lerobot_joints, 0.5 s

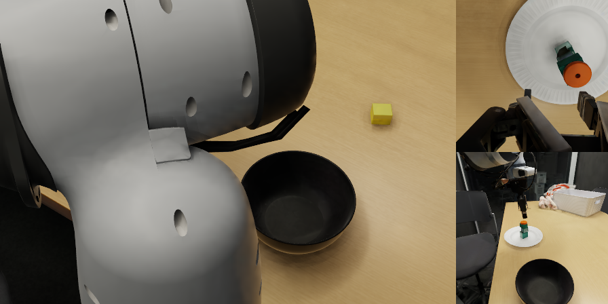R joints -2 4 8 -124 -12 132 60, 562 27 157, 8 -12 -99, 73 68 -2, 54. Camera -187 2 856, 63 -13 -77, -20 -98 0
{"j1.pos": -2.3, "j2.pos": 3.5, "j3.pos": 7.7, "j4.pos": -124.4, "j5.pos": -12.4, "j6.pos": 131.7, "j7.pos": 60.0, "grip.pos": 62}

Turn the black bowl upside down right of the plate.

{"j1.pos": -2.8, "j2.pos": -9.5, "j3.pos": 7.4, "j4.pos": -140.0, "j5.pos": -26.0, "j6.pos": 132.9, "j7.pos": 83.3, "grip.pos": 55}
